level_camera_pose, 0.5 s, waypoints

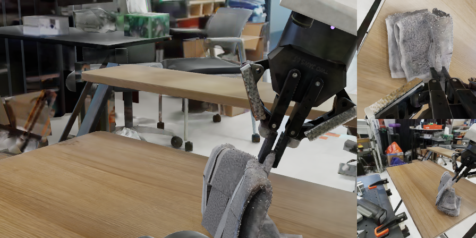R 99 185 551, -35 94 1, -93 -35 12, 9. Camera 312, 0 26 97, 100 0 0
R525546388465594501407465512009

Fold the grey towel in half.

R536561392454588507413453513000
